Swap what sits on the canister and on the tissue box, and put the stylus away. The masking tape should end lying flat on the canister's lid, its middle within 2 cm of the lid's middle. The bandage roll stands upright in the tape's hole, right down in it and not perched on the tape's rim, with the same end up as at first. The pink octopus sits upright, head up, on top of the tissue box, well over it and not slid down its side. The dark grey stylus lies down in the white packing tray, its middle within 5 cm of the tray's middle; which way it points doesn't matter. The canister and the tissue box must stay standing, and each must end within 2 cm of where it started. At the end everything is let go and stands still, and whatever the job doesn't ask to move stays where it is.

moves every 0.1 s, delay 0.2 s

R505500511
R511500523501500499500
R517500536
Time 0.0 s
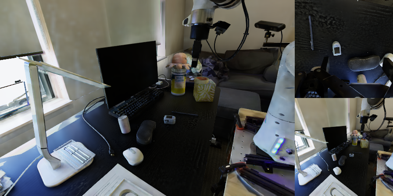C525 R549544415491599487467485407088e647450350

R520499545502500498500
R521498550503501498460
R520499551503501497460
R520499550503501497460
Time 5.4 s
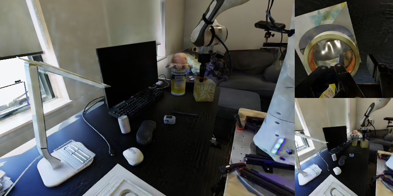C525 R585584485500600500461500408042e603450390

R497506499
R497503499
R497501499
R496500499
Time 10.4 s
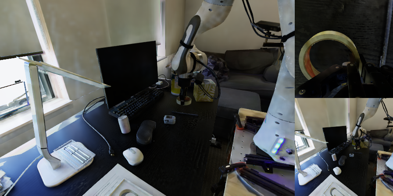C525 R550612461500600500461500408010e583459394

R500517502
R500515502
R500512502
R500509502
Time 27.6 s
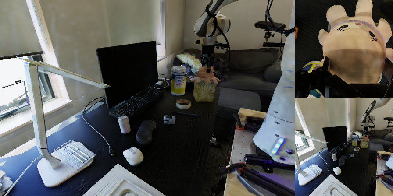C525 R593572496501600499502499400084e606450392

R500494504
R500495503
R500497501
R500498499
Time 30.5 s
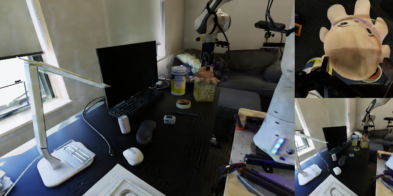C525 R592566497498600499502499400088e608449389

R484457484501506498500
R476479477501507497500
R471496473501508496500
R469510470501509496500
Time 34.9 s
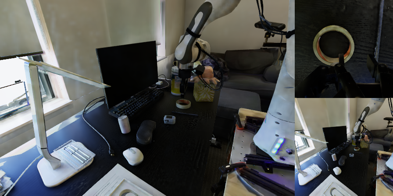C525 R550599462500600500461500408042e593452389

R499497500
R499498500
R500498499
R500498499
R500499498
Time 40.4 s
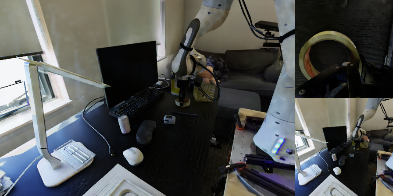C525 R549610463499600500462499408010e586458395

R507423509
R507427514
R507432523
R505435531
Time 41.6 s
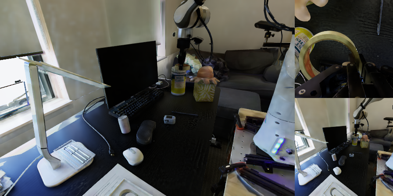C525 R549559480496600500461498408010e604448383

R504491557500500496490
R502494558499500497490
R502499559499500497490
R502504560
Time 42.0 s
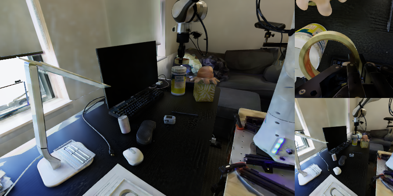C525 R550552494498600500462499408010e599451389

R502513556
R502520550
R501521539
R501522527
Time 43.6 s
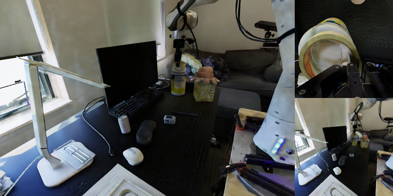C525 R550564512500600499462499408010e589461404

R503506509
R503506509
R502505508
R501504506
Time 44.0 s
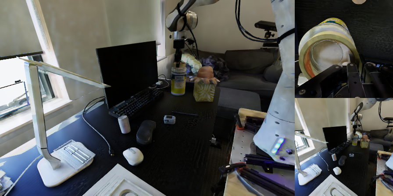C525 R550564513500600499462499408010e588462405

R499502504
R498500503
R498498502
R499498501
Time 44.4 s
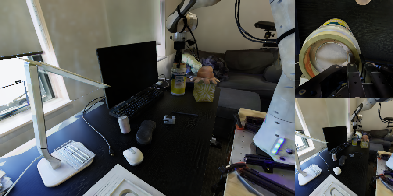C525 R551566514500600499461500408010e588463405

hold
hold
R501500498
R501500498
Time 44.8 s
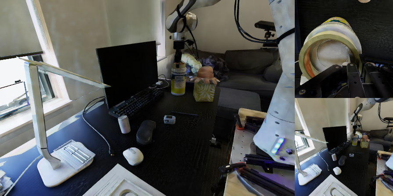C525 R550565514500600500462500408010e588463406

R501500498
R501500498
R501500498
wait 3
R500500499500500500525
R500500499500500500525
R500500499500500500525
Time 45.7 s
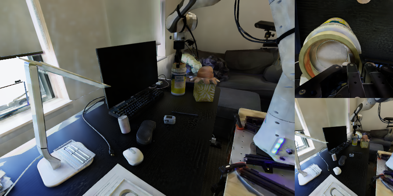C525 R550566514500600499462500408010e588463406

R500500499500500500515
hold
hold
hold
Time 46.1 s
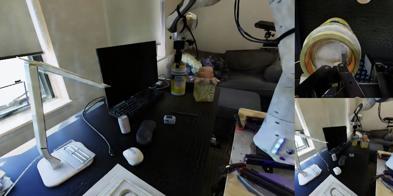C525 R550566514500600499462500408035e588463406

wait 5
R500486499
R500473499
R496460493
R492451488501500501500
R487455478502499502500
R482462470
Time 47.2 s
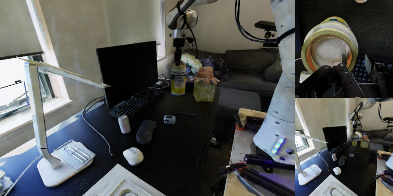C525 R549560513499600499462498407035e589461404

R480473462502499501540
R479481458502499501540
R481486456502499501540
R482487458503499501540
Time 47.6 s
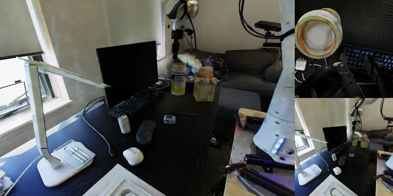C525 R541548505494600499465497407048e593456397

R482487459504499502528
R481488459504499503515
R481488459504499503500
R481489459504498503500
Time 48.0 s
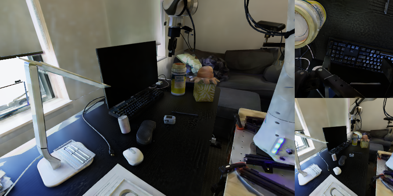C525 R533544493490600499467496406088e596452390

R481490459505498503500
R481490460505498503500
R481491460505499504500
R481491460505499504500
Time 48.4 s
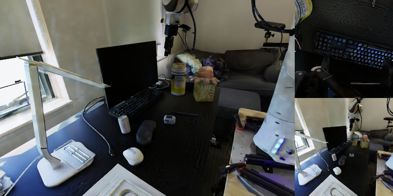C525 R525541481485599500471496404088e600449383

R481491460505499504500
R480491459504498504500
R480492460504498504500
R479492460504499505500
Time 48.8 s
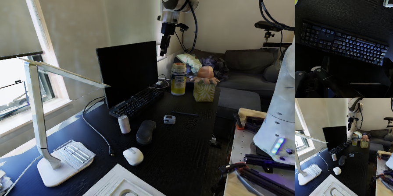C525 R517539470481598502474497404088e604446378

R479492461504499505500
R478492460504499505500
R478492460503499505500
R477492459503499505500
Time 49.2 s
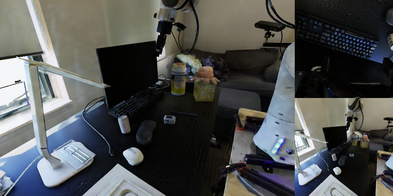C525 R511537460477597503477497403088e607445374

R477493460503499505500
R477493460503500505500
R477493460503500505500
R477493460502500505500
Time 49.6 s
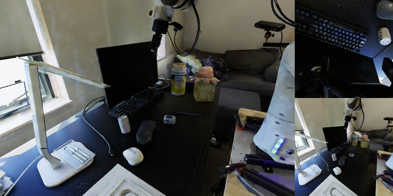C525 R502535446472596504480499402088e610444370

R477492460502500505500
R477492461502500505500
R484494472502501504500
R487495475501501503500
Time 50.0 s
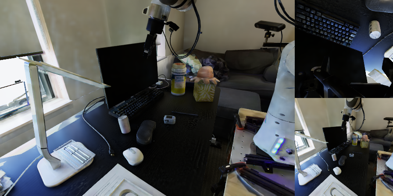C525 R494534434469595505482499402088e611444367

R489495479
R489495480
R489495482
R490495485
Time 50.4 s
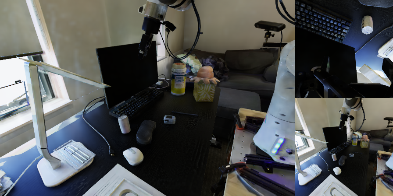C525 R489534427467594504483499401088e611444366

R492495488
R493495491502502501500
R494495492502502501500
R494494492502502501500
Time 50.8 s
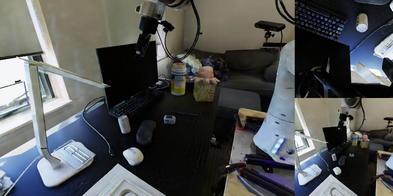C525 R487533423467594504483498401088e611444366

R493494493502502501500
R494494494503502501500
R495494496503502500500
R497495499503502500500
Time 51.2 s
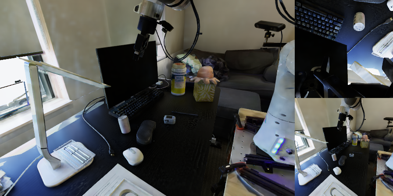C525 R485533420467594503483497402088e611444365

R498495501
R498495502
R498495502
R498495502
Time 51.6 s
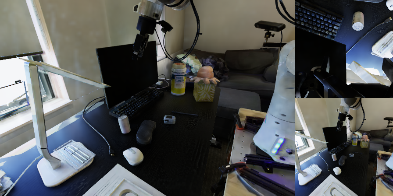C525 R485533419467594504482498402088e611444365

R498495501
R499496500
R500498501
hold
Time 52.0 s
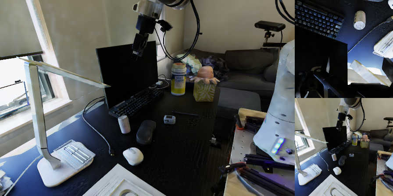C525 R484532420467594506481500402088e611444365

hold
hold
hold
hold
hold
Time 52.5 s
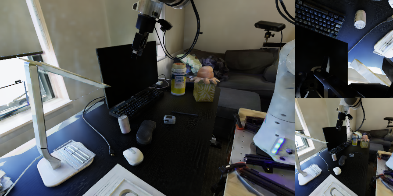C525 R484532420467594507481500402088e611444365

hold
hold
R497512494500504500500
R494523489500508500500
R490535483499513499500
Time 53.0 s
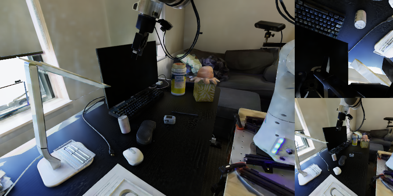C525 R484532420467594507480500402088e611444365

R487544479499515499500
R484548479499516499500
R482550480499517499500
R482549481499517499500
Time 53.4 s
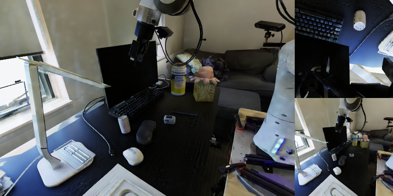C525 R482541415468594512466500406088e608444365

R482548481498517499500
R482548481498517499500
R483548482498517499500
R482548483498516499500
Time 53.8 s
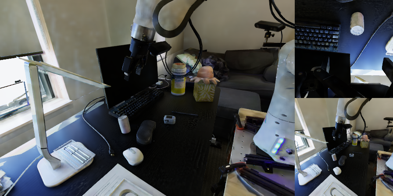C525 R478555409472594517450501413088e600446367

R481549484498516499500
R480546489498513499500
R480543494498510499500
R483532499498506500500
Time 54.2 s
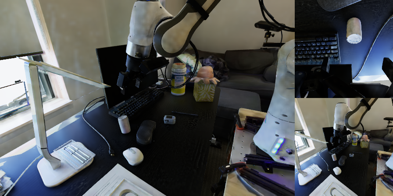C525 R476568403476595521437501423088e592448370

R485528504499504500500
R487525507
R488523507
R489519505
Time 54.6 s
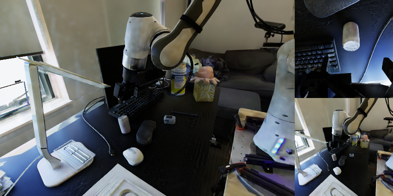C525 R473576402477595521433500426088e585451372

R489518504
R490516504
R490516504
R491516504
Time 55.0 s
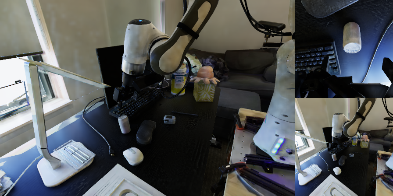C525 R472580403477595521433500426088e581453373

R491516504
R491516504
R492514504
R492511504
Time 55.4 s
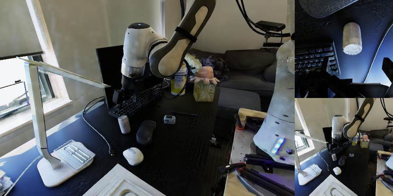C525 R471583404477595521433500426088e579454374

R493508503
R494506503
R494506502
R495506502
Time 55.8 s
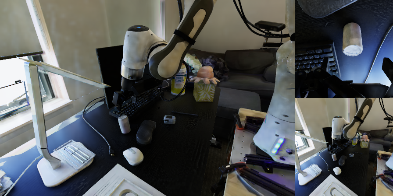C525 R471584404477595521433500426088e578455375

R495506502
R496505502
R497503501
hold
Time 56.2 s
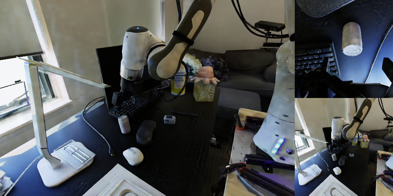C525 R469585405477595521432500426088e577456375

hold
R501498500
R502498500
R502498500
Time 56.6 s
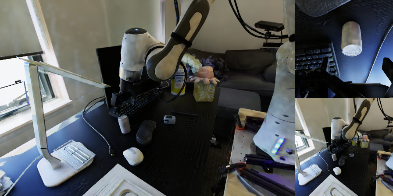C525 R469586405477595521432500427088e575457376

R502498500
R502499500
R502499500
R502499500
R502499500
R499510502500502500500
R496522504
R492534506500503500500
R489542506
R487539505
R486535505
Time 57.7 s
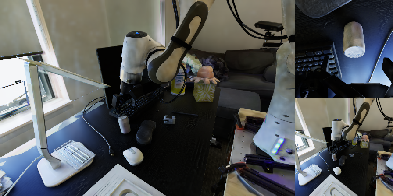C525 R469591406478595522430500428088e573459376

R486529505
R487524505
R489520504
R490518503
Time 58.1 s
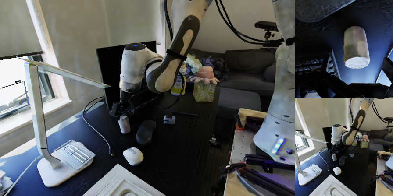C525 R467600408478595522430500429088e567463378

R491516502
R492515502
R492515502
R492515503
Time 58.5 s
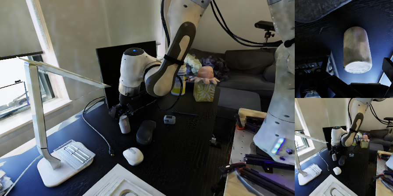C525 R466603409478595522430500429088e564466379

R493514502
R493511502
R494509501
R495506501
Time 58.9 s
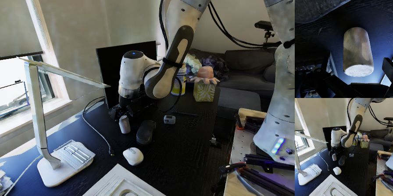C525 R465606409478595522430500428088e562468379

R495505500
R496505500
R496505500
R497505500500501500460
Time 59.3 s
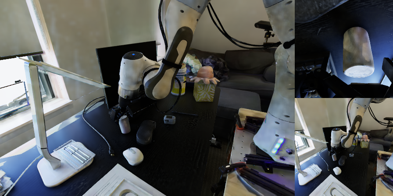C525 R465606409478595522430500429088e562468379

R498503500500501500460
R499501501500501500460
R500500500500500500460
R501499500499500500460
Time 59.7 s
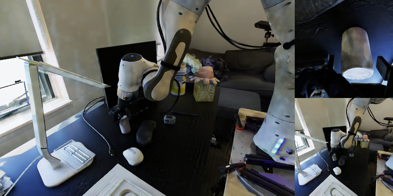C525 R464608409478595522430500429057e560469379

R501499500499500500460
R502499500499500500460
R502499500499500500460
R502499500499500500460
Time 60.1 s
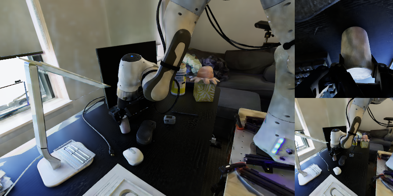C525 R463608409478595522430500429042e560470379

R502499500
R502499500
R502499499
R502499498
R501499497
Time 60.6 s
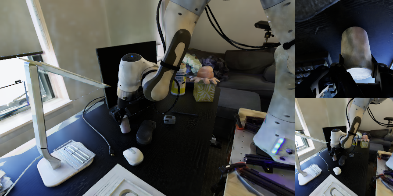C525 R463608410478595522429500429042e560470379

R501499497
R502499497
R502499499
R502499499
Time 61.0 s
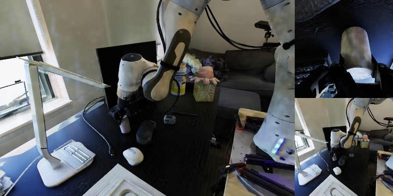C525 R463608410478595521429499429042e560470379

R502499499
R502499499
R502499499
R502499499
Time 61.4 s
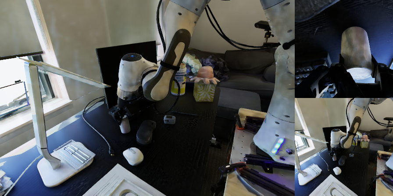C525 R463608409478595521430499429042e560470379

hold
hold
hold
hold
hold
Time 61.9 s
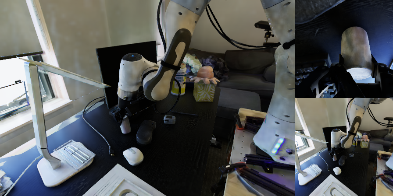C525 R464608409478595521430499429042e561469379

hold
R499486501
R499473501
R505460507
R512452513
R520455521
R525460526
